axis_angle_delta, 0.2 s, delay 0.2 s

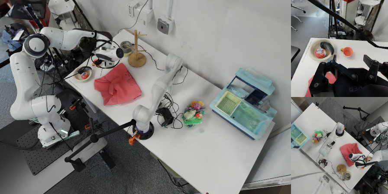R 524 266 152, -20 70 -69, 96 27 -1, 87. Camera 194 -710 1355, 29 35 -89, 77 -64 0

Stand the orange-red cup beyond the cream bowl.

done
